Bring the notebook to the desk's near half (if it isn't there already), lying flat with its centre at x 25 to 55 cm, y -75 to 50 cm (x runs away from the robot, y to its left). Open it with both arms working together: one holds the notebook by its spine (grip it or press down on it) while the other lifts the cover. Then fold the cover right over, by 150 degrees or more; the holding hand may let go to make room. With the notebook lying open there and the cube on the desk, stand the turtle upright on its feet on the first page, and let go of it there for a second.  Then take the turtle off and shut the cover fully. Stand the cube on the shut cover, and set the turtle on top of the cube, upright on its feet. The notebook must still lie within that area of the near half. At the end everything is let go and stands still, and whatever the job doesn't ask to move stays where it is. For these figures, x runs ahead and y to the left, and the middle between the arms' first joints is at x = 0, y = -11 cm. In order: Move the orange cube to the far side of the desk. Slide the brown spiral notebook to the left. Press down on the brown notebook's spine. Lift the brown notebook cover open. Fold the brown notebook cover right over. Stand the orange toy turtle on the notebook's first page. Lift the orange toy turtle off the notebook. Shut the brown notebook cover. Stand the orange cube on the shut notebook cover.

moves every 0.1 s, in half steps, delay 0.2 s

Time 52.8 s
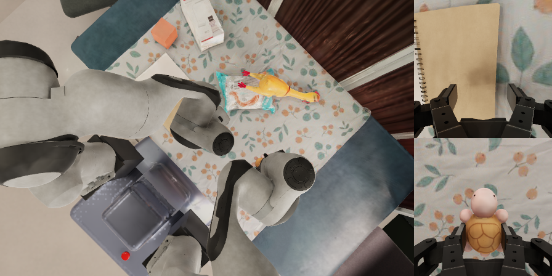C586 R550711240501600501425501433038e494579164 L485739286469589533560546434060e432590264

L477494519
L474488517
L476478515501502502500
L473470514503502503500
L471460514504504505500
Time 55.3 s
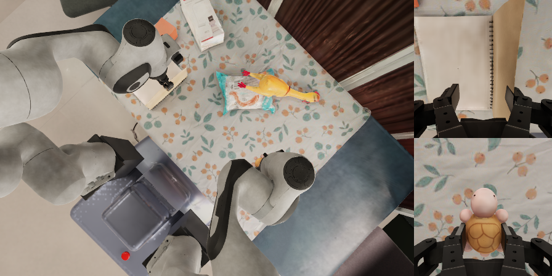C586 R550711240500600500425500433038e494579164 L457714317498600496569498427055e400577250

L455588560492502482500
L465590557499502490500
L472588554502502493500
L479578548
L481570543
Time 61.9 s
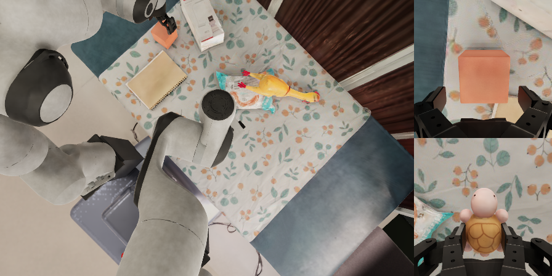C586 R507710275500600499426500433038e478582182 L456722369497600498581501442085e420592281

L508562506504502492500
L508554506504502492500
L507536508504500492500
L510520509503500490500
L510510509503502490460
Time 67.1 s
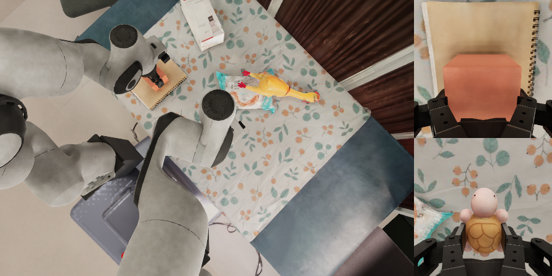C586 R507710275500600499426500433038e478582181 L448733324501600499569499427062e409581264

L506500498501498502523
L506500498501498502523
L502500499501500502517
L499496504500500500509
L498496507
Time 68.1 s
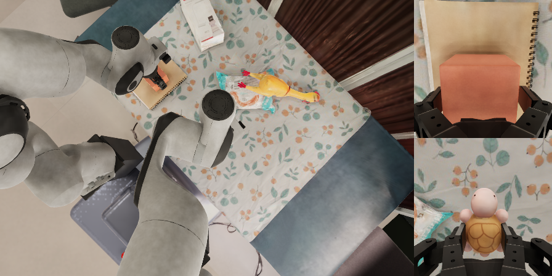C586 R507710275500600499426500433038e478582181 L449734323500600499570499429085e410581264

hold
L497480499
L497462499
R487500511 L492424507
R474500522 L486392513
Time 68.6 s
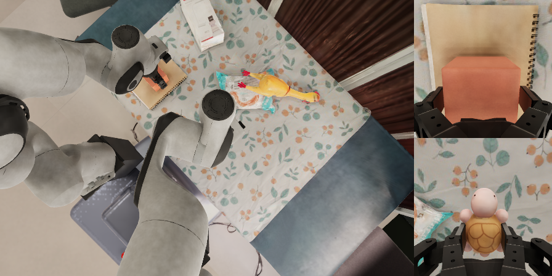C586 R507710275500600499426500433038e478582181 L449733324500600500569500428085e409581263

R442502548 L460388556
R416502574 L435398593
R389504600 L414416623
R374512618498500501490 L404434637
R367520629 L405446641
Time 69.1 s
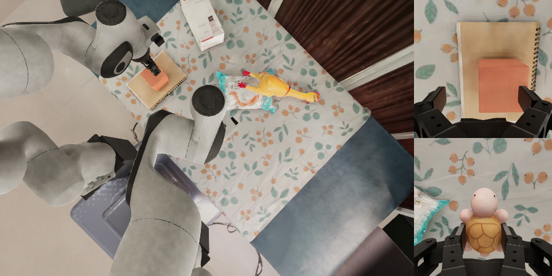C586 R500709280500600501426500433038e476583183 L444717334501600501569500428085e399578257

R368526633497498497490 L412452643495502504500
R369528635 L427460636495502504500
R369528635 L437466628492500503500
R368528637e437592605 L458480599492500501500
R366528638e443600605 L475490574491500499500
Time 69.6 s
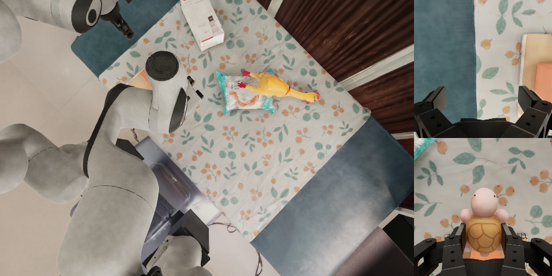C586 R475708299500600502427501431038e465589193 L424704361500600503570502428085e397579261

R375530628494500502490 L496500542491502499500
R390530621 L507506519493502498500
R418532599 L512508504492500496500
R437532581 L514508497492500496500
R460532554 L513506495492500496500
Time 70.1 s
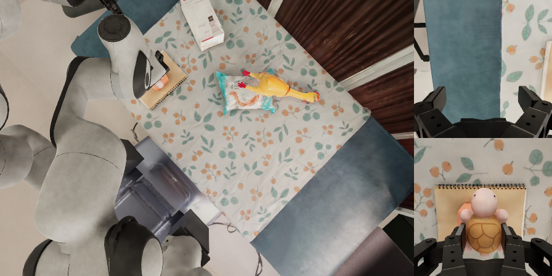C586 R451708319501600502428502431038e456601206 L418701373498600502569503428085e401581268

R475528536 L513504495494500496500
R483524525 L512504498
R487522517498500505490 L510502499
R486520513498500505490 L506502500
R484522510496500506490
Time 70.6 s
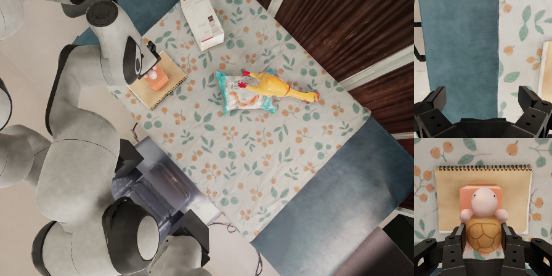C586 R447709325502600501428503431038e454608211 L419702373500600500569500428085e402581269

R486520509
R491516510
R496508508
R499502504
hold
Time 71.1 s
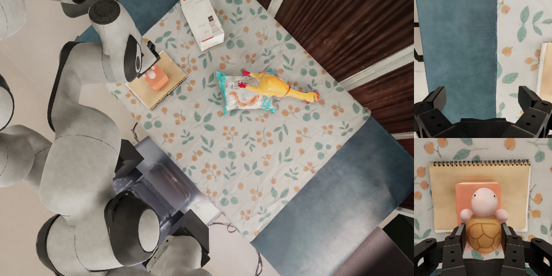C586 R445712327500600499427500432038e453610213 L420702373500600499569500428085e402582270

R501494497
R501494496
R501496496
R501498496
R501498496
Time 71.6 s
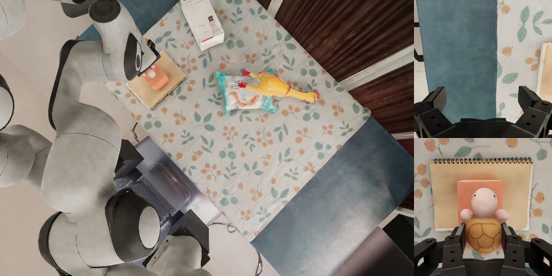C586 R445712328500600499427500431038e453612214 L419702373500600499569500428085e402582270

R501498496
R501498496
R501498496
R511508490
R520518485
R526530483
R528538484
R520540491
R511538496
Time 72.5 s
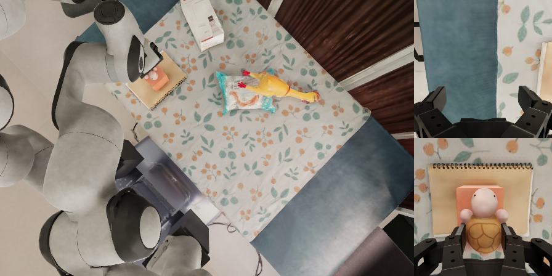C586 R447715326500600498428498431038e454612214 L419702373500600499569500428085e402582270

R503534501506500500490
R498530505506500500490
R498524507506500500490
R499518509506500500490
R500514511506500498538
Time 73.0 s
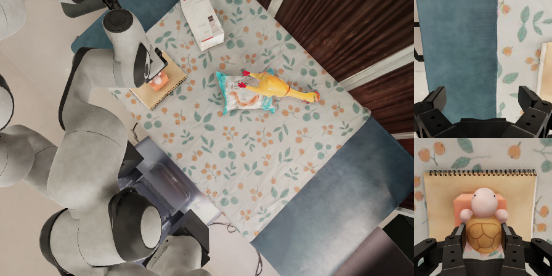C586 R449719324499600497428498431038e454612215 L419702373500600499569500428085e402582270

R500514513506500498538
R500512513506500498538
R500512513506500498530
R501512508504500499522
R501512504504500499513
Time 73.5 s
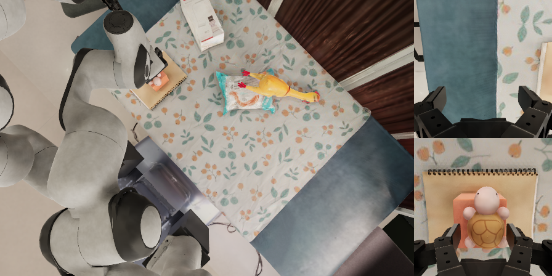C586 R449720324499600498428498431060e454612215 L419702373500600499569500428085e402582270

R501508502
hold
hold
R500496500
R499496498
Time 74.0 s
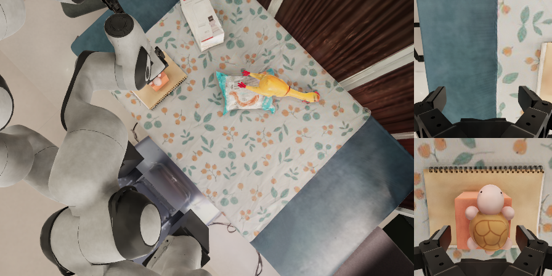C586 R449722325500600500428500431077e454612215 L419702373500600500569500428085e402582270

R499496498
R499496498
R499496498
R499496498
R499496498
R499496498
R499496498
R499496498
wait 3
R501482497
R501466497
R502430495
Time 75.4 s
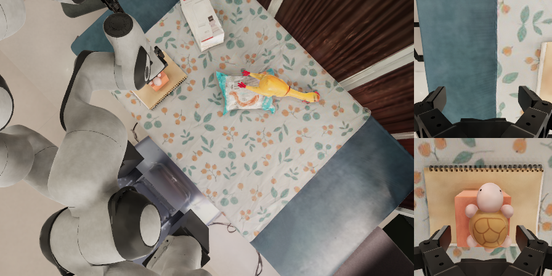C586 R449721325500600500428500431077e454612214 L419702373500600499569499428085e402582270

R501400491
R500376481496500499508
R500366475495500498508
R501386472494500496506
R503414473496502495500
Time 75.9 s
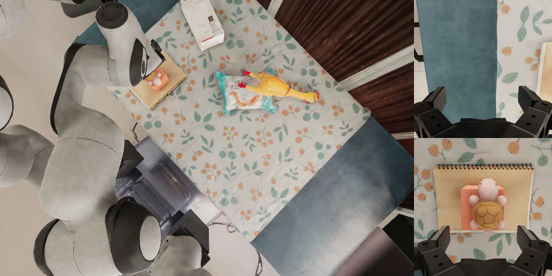C586 R448708325498600502428500431082e455607211 L419702373500600499569499428085e402582270

R505454479495502493500
R507486485495504493500
R510502486493504492500
R511508490495504491500
R510506492495504493500
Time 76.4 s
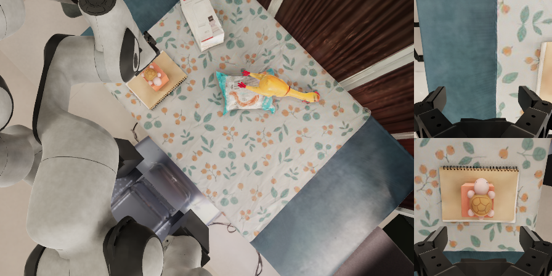C586 R447693323497600502429499430085e457600206 L419702373500600499569499428085e402582270

R511504494495504493500
R507502495496504495500
R504500499
hold
R499498504
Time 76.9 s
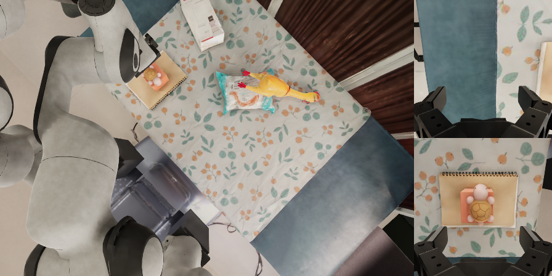C586 R448694321499600500428499431085e457600206 L419702373500600499569499428085e402582270

R499498504
R500498506
R500500506
R499502504
R501504504
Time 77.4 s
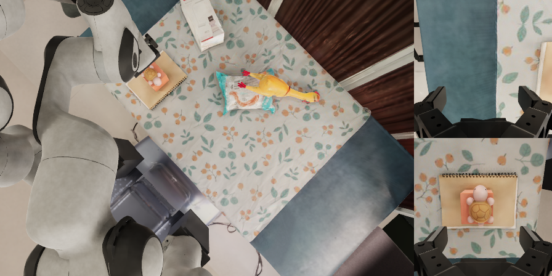C586 R448694321500600500428499431085e457600206 L419702373500600499569499428085e402582270

R501504504
R501504502
hold
hold
hold
hold
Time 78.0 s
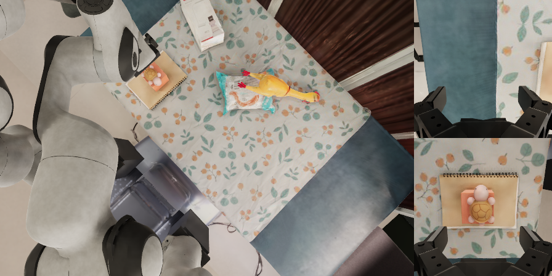C586 R448694322500600500428500431085e456601206 L419702373500600499569499428085e402582270

hold
hold
hold
hold
hold
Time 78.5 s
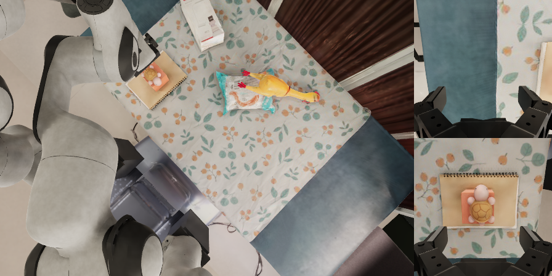C586 R448694322500600500428500431085e456601206 L419702373500600500569500428085e402582270

hold
hold
hold
hold
hold
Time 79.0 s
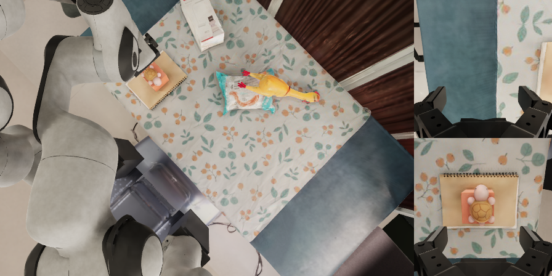C586 R448694322500600500428500431085e456601206 L419702373500600500569500428085e402582270

hold
hold
hold
hold
hold
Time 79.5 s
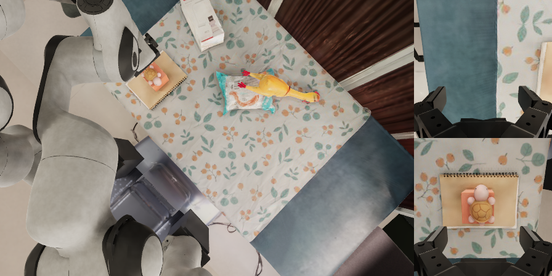C586 R448694322500600500428500431085e456601206 L419702373500600500569500428085e402582270

done
